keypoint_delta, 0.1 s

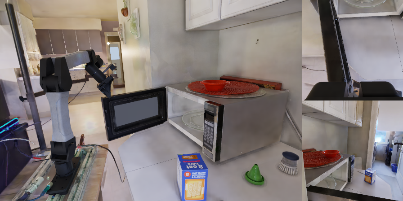R -255 216 889, 57 79 21, 33 1 -94, 0. Camera 519, -1 27 96, 100 5 0

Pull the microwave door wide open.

R497495504507498494506497493
